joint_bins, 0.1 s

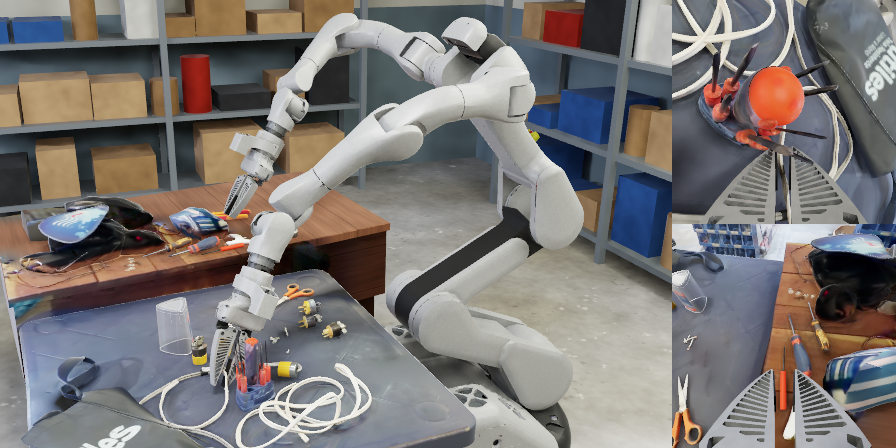R joints 82 -69 -152 -120 117 -23 -28, 573 -261 183, 56 14 -82, 23 -97 -1, 24. L joints -39 9 152 -47 119 -33 20, 739 323 25, 46 32 -83, 86 6 50, 16. Camera 989 1682 864, -33 -88 -34, -94 35 0

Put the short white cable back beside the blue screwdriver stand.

128 128 128 128 128 128 128 54 127 128 128 127 128 128 128 37
